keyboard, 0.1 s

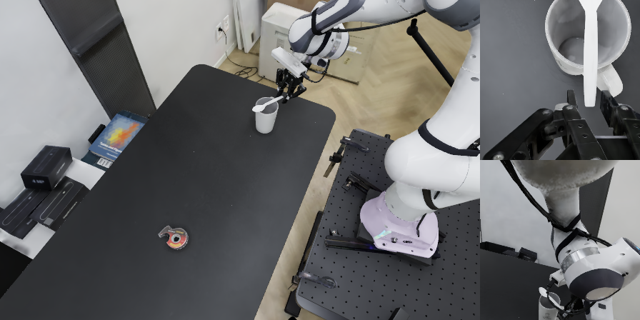R 160 825 769, -32 91 -24, -60 0 80, 31. Camera 944, 0 86 51, 100 0 0

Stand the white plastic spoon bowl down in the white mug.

> x1
